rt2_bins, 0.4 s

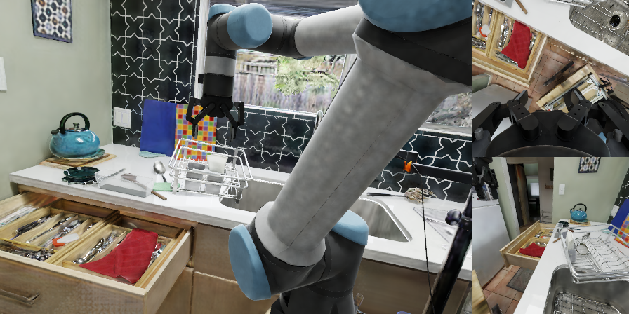R 339 -2 316, -1 1 -100, -62 -79 0, 85. Camera -121 486 457, 59 -76 -27, -76 -64 11

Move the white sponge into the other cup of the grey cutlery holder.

0 162 101 129 129 127 180 0
